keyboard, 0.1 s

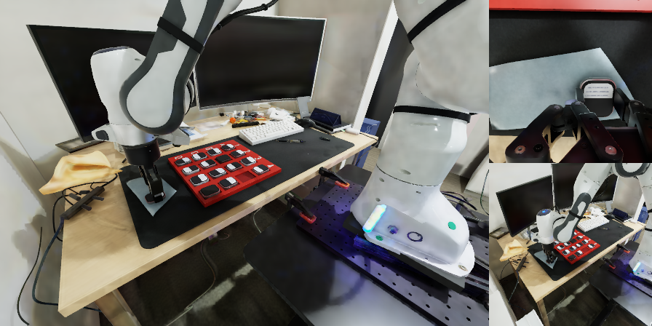R -244 349 409, 0 100 0, 61 0 -80, 40. Camera 368, 0 52 86, 100 -1 0

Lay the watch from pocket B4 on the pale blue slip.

> x13
